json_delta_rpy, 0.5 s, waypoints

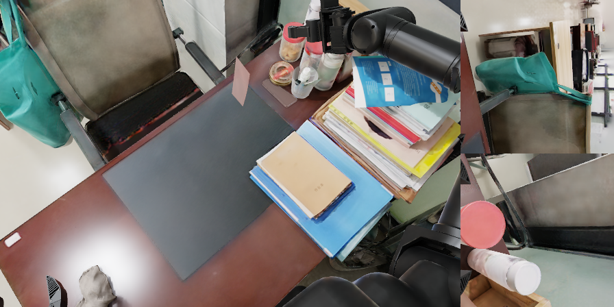R 624 -579 171, 66 -29 -70, -40 -92 0, 83. L 475 336 206, 93 -27 -27, -28 -96 0, 94. Camera 174 53 965, 32 -25 -91, -62 -78 0

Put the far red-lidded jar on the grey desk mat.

{"right": {"position": {"x": 42.7, "y": -18.1, "z": -63.9}, "rotation": {"roll": 0.0, "pitch": 0.4, "yaw": -0.4}, "grip": 0.87}}
